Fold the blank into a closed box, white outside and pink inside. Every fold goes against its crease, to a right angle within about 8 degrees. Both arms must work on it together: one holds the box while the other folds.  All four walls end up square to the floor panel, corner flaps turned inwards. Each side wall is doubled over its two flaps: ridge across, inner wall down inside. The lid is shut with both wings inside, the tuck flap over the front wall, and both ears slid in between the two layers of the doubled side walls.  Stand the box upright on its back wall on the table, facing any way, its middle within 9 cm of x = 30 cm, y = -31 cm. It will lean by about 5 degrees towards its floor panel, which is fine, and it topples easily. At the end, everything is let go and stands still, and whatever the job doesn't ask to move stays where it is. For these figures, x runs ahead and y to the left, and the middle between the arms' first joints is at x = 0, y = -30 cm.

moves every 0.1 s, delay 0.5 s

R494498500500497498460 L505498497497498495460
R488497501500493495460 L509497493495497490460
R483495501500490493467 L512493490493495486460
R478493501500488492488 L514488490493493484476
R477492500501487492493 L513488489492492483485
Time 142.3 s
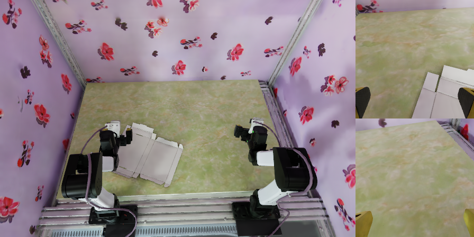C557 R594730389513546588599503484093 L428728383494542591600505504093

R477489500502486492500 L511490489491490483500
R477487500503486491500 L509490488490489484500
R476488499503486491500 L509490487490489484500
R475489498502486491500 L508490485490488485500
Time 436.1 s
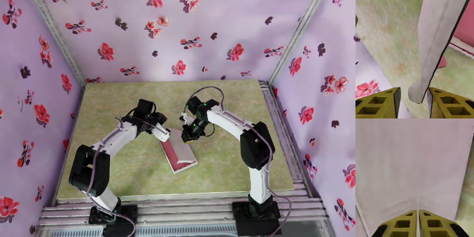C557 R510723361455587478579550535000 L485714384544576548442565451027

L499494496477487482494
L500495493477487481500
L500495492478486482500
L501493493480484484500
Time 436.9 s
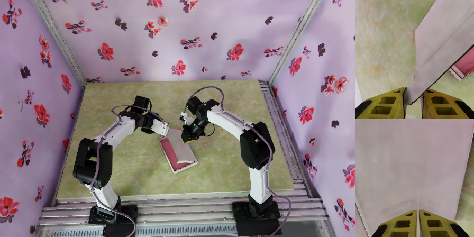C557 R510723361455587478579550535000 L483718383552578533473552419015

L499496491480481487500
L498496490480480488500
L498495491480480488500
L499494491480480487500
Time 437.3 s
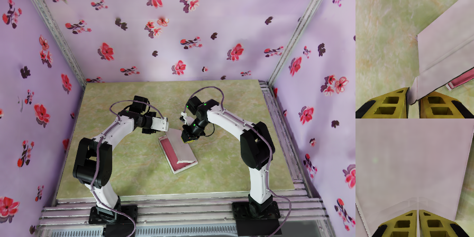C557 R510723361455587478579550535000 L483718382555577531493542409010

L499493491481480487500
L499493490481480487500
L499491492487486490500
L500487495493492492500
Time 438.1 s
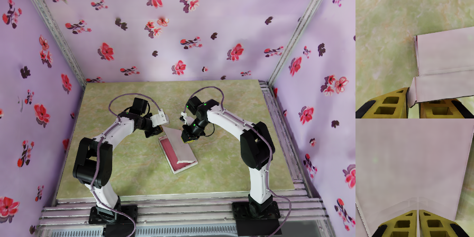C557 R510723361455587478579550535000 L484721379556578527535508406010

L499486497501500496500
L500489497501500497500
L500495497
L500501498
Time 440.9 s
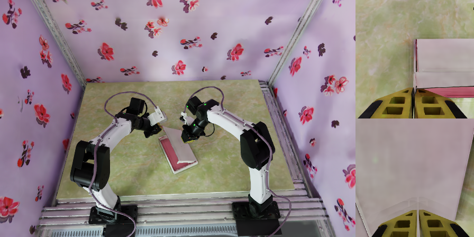C557 R510723361455587478579550535000 L483717377560575528542501409000

L500498501
L500498502
L500497502
L501497502
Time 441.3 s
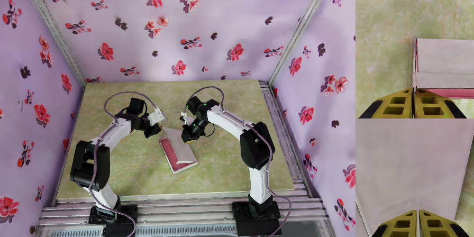C557 R510723361455587478579550535000 L483718377560575528543499410000

L500497502
L500497502
L501497502
L500497502
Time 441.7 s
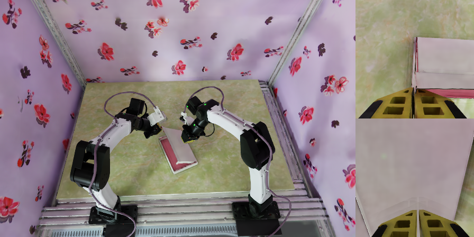C557 R510723361455587478579550535000 L483718377560576527544498410000

L500497502
L500497501
L500497501
L500497501
L500498501
L500498501
L500498501
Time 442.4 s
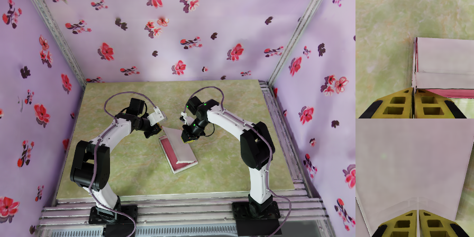C557 R510723361455587478579550535000 L483718377560575528544499410000

hold
hold
L500499500500500500514
L500499500500500500514
L500499500500500500511
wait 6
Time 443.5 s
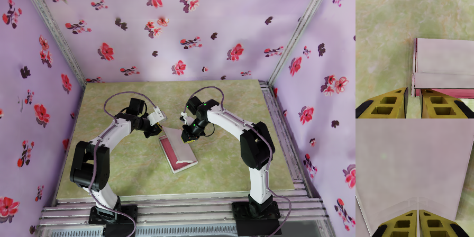C557 R510723361455587478579550535000 L483717378560575529544499410013

hold
L500499502501502501494
L501499503502504501494
L500499503502503501490
L500500502501503501494
L500503501
L500502501
L500503500
L500503500
L500505499
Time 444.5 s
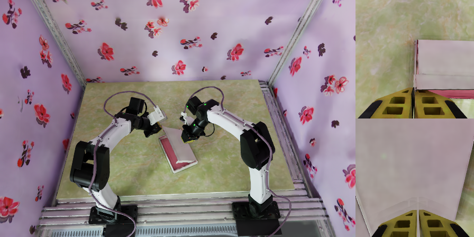C557 R510723361455587478579550535000 L483717378560575529543501410000

L501505499
L501506499
L501505499
L501504499
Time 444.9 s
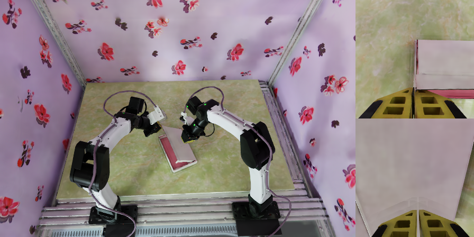C557 R510723361455587478579550535000 L483716379560575530542503409000

L501502499
hold
hold
L501500499499500499514
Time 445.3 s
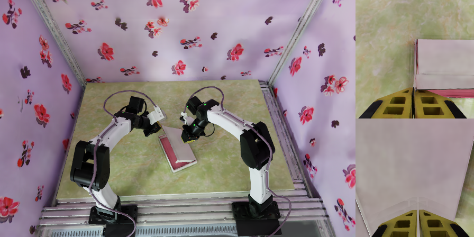C557 R510723361455587478579550535000 L483717379559575529541502409000

L501500499499500499514
L501500499499500499511
hold
hold
hold
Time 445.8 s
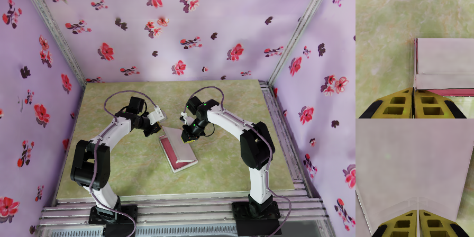C557 R510723361455587478579550535000 L482717379559575528541502409003

hold
hold
hold
hold
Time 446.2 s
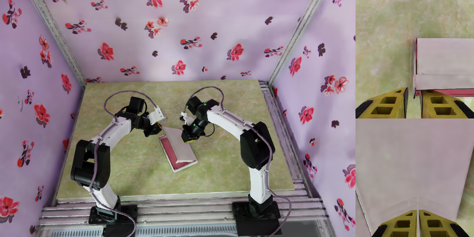C557 R510723361455587478579550535000 L483717379560575528541501409013

L493493497
L487486494
L482478492
L482470491
L485474480502501503540
L488481470501501506540
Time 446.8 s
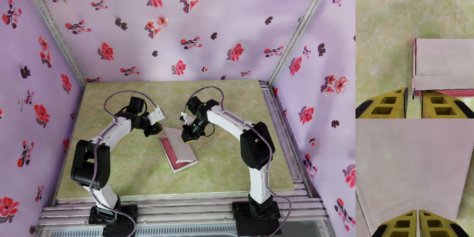C557 R510723361455587478579550535000 L483717378560575527541500409013

L489491461499501509528
L486503457496500512508
R498504502499500502500 L490522456494500514524
R495509504499500504500 L497533457494500514520
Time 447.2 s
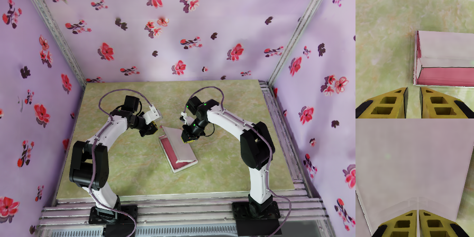C557 R510723361455587478579550535000 L477714377559577526544497410032

R495509504499500504500 L499528468496500512511
R492513505498500505500 L499526473498499511500
R489515504496499506500 L500524477501498511500
R490512503496499506500 L500519481502498509500
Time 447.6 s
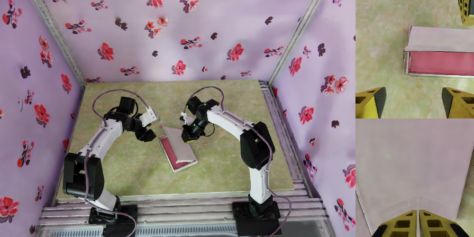C557 R510723361455587478579550535000 L474711368555580525545497411069

R490510501497500506500 L501519482502498508500
R490505501499500505500 L500516488504497507500
R490504500499500505500 L501517486504498507500
R492504498499500504500 L500513489504498506500
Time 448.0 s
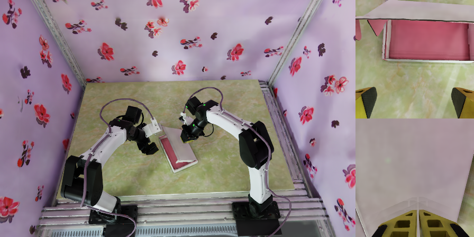C557 R508726363454586478578551535000 L476721357547586517543494410080

R491508496498500503500 L498505497505498505500
R490512494497500503500 L496500502506497504500
R490513495497500503500 L497499502506498503500
R489514494497500503500 L497498501506499502500
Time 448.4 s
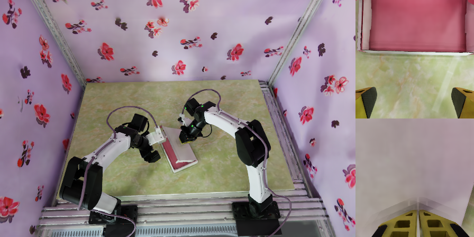C557 R507728363452585478577553535000 L478728351542590513542493410080

R489513493497500503500 L497498500505499502500
R489512493497500503500 L497499499505499502500
R489512493497500502500 L498499499504499502500
R490512494497500502500 L498501500502500502500
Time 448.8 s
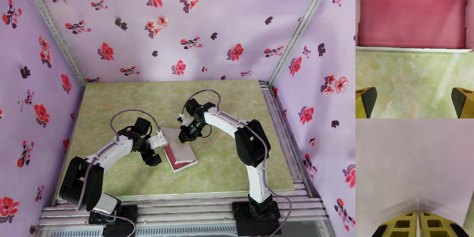C557 R506730364452585478577553535000 L478730350540591513544494410080

R491510493497500502500
R493507494497500502500
R493505494497500502500
R493504494497500502500
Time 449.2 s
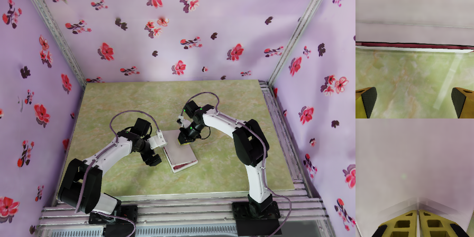C557 R505733364451585478577553535000 L477729350539591517544497410080

R493504494497500502500
R494504494497499502500
R495504494497499502500
R497503496
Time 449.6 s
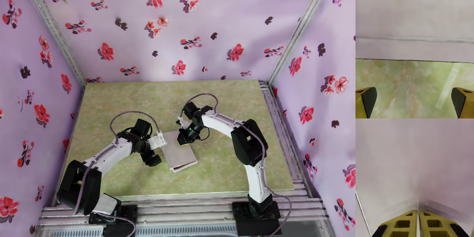C557 R505734363451585478577553535000 L477729350538591518544499410080

R498501498
hold
hold
hold
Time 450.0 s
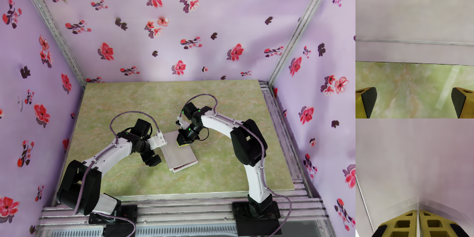C557 R504735362451584477576554534000 L477729350538591518544499410080

hold
hold
R500502500
R500504500
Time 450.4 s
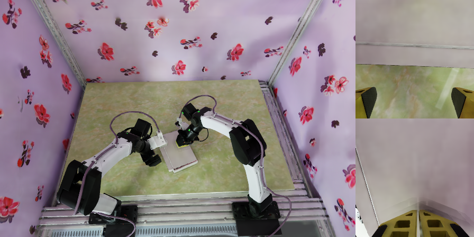C557 R503736362450583476576556534000 L477729350538591518544499410080

R500506500
R501507500
R501508500
R500508500
R500505501
R500503501
hold
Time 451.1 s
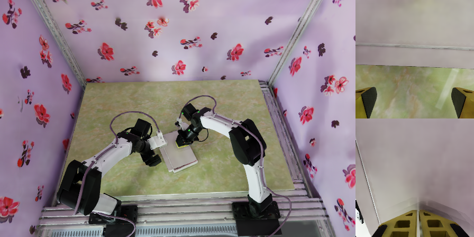C557 R503737362450583476576556534000 L477729350538591518544499410080

hold
hold
hold
R501503500
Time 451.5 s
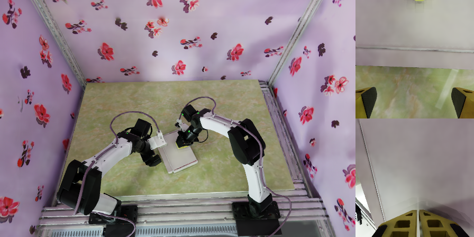C557 R503738362450583475576556534000 L477729350538591518544499410080

R501503500
R501502500
hold
R500508500
R500509500
R501509500
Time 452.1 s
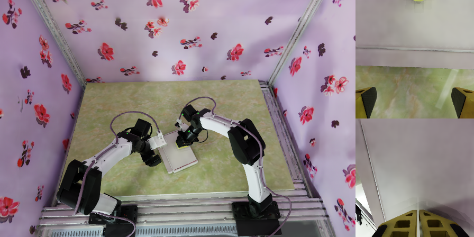C557 R503739362450583476576556534000 L477729350538591517544499410080

R502509500
R502509500
R503509500
R503509500
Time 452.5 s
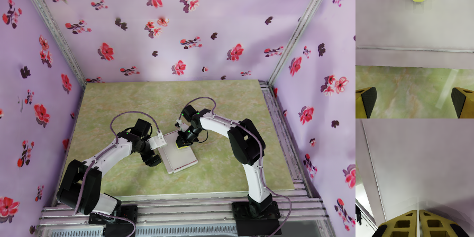C557 R503739362449583476575556534000 L477729350538591517544499410080

R503509500
R503508500
R503508500
R503508500
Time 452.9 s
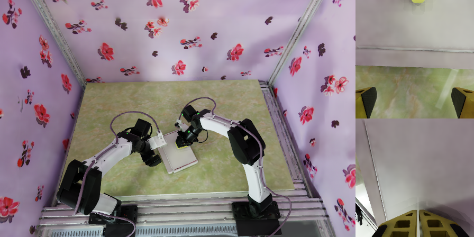C557 R502739362448582476575557534000 L477729350538591517544499410080

R503508500
R503507500
R503507500
R503507500
R503507500
R503507500
R503506500
R503506500 L506504502
R503506500 L512508504501500499500
R503506500 L511507505
R503506500 L513505508503499498500
R503505500 L513504509503498497500
R503505500 L513506509503498498500
R503505500 L512505508503498498500
R503505500 L509505508503498498500
R503504500 L507506507503498498500
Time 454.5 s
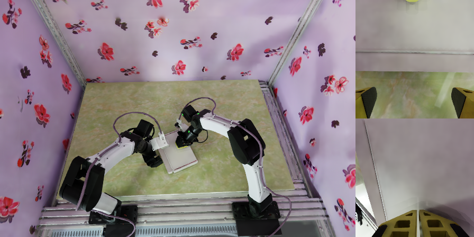C557 R502739362448582476575557534000 L479732350538591515542498409080

R503504500 L505509506502498499500
R503504500 L505510505
R503504500 L504508503
R503504500 L502506501
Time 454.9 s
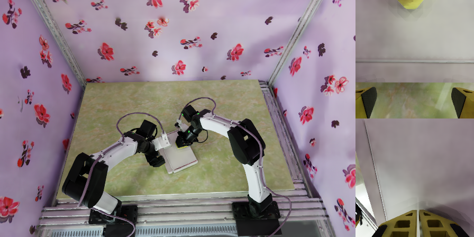C557 R502739362448582476575557534000 L482734351539591516542498409080

R503504500 L502504501
R503503500 L501504501
R503503500 L501504500
R503503500 L501504500
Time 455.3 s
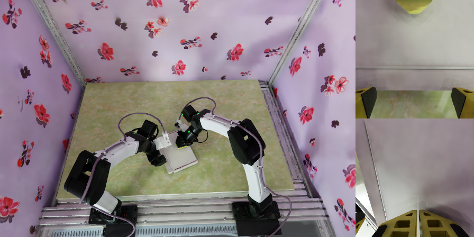C557 R502739362448582476575557534000 L483735352539591516542498409080

R503503500 L501503500
R503503500 L500501502
R503502500 L500500503
R503502500 L499500502
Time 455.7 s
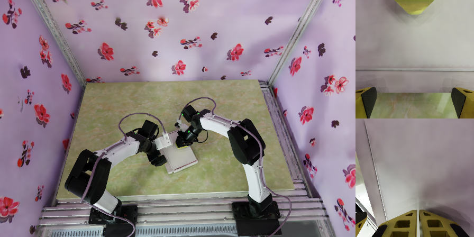C557 R502739362448582476575557534000 L483736352540590517542498409080

R503502500 L498501501
R503502500 L498501500
R503502500
R503502500
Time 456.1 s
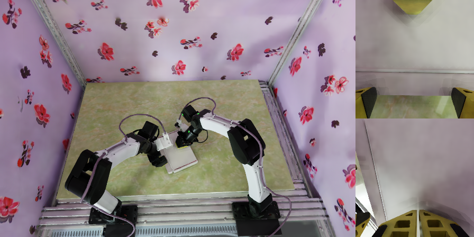C557 R502739362448582476575557534000 L484736352540590517543498410080

R503501500 L499503500
R503501500 L500505500
R503501500 L500508500
R503501500 L500509500
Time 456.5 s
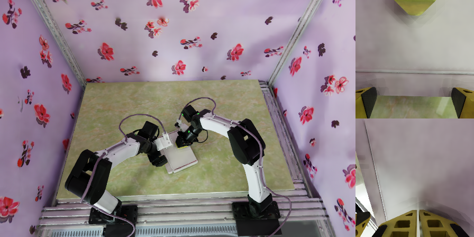C557 R502739362448582476575557534000 L484736352540590518543499410080

R503501500 L501510501
R502500501 L501509501
R502500501 L501509502
R502500501 L501509501
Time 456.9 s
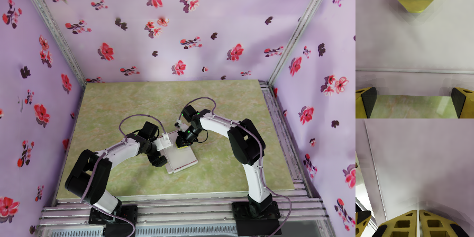C557 R502739362448582476575557534000 L484737352539590518543499410080

R502499501 L501506501
R502499501 L501503501
L502501502
R501500501 L501501502
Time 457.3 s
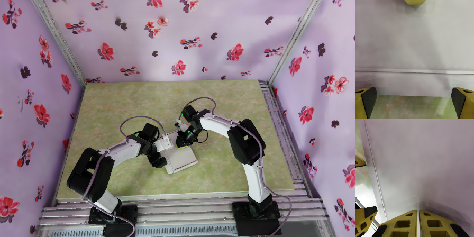C557 R502739362448582476575557534000 L483740352539590517543499410080

hold
hold
R501501501
hold
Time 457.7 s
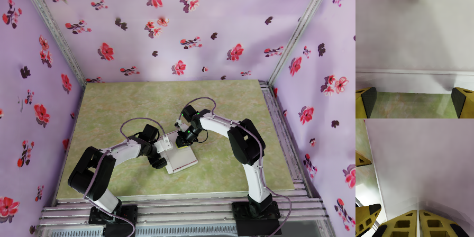C557 R502739362449582476575557534000 L483742352539590518543499410080

R500502501
R500502500 L501502500
R500502500 L502504501
R500503500 L504504502
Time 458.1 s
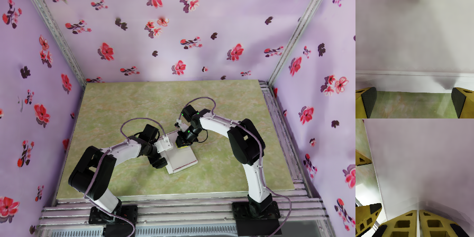C557 R503739362449582476575557534000 L484742352539590518543499410080

R500503500 L506504502
R500503500 L506502502
R500503500 L507500503
R500504501 L507498505
R500504501 L507497506
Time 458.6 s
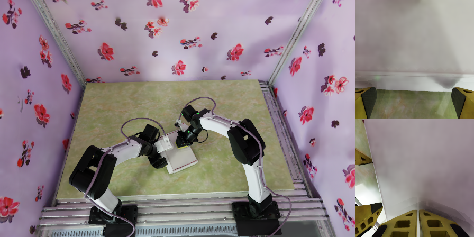C557 R503739362449583476575556534000 L484743353539590518543499410080

R501504500 L507496507
R501504500 L508495509
R501504499 L508493509502499498500
R501503499 L507492510503499498500
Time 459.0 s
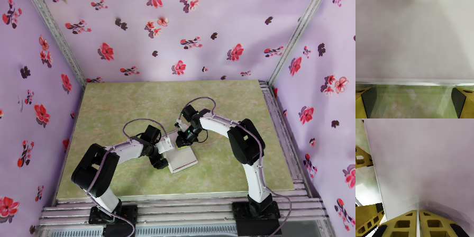C557 R503739362449583476575556534000 L485745352539591516542498409080

R501503499 L506492509503499498500
R501503499 L506492509502499498500
R501503499 L505492508
R501502499 L505492508
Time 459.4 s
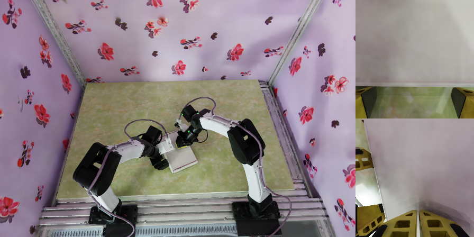C557 R503739362449583476575556534000 L486746352539591515542497409080

R501502499 L504493507
R501502499 L504494505
R501501499 L504495505
L504495505
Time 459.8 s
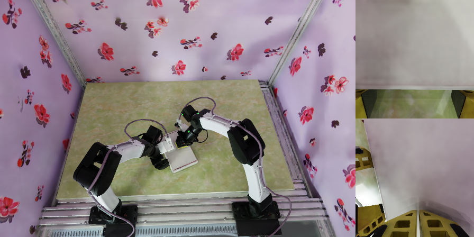C557 R503739362449583476575556534000 L486746352539591516542498409080

L504495505
R501500499 L504496505
L504496504
R501499499 L504496504
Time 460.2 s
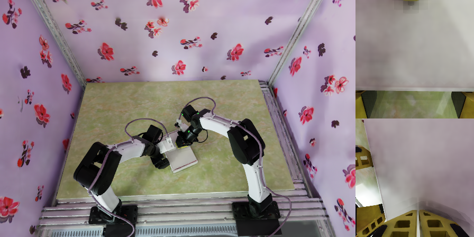C557 R503739362449583476575556534000 L486745353538591516543498410080

L504496504
L497494501
L490492498
L484483495
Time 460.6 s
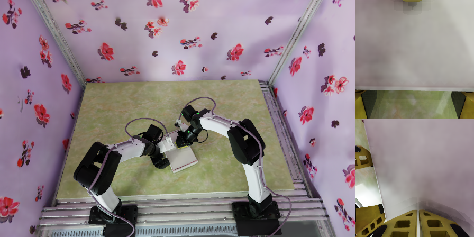C557 R503739362449583476575556534000 L486745353538591516543498410080

L479474491
R504492500501501499500 L481474488497496495474
R506485501501502498500 L484482482490492493474
R519484505 L485493477482489492486
R533482510 L486496475478486490500
R542483512 L488493476478484488500
R547484513 L490491476479485488500
R536485508 L492494477483489491500
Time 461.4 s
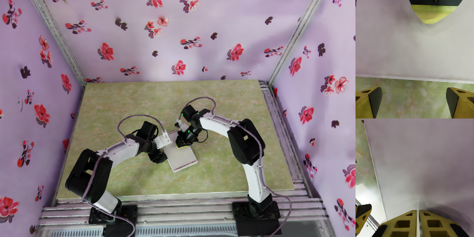C557 R503739362449583476575556534000 L484735357545586525548500412055

R522485501 L493498477482489491500
R513484496502498499500 L493499477482489491500
R510484496 L493499478481487490500
R510484496 L493499478481486489500
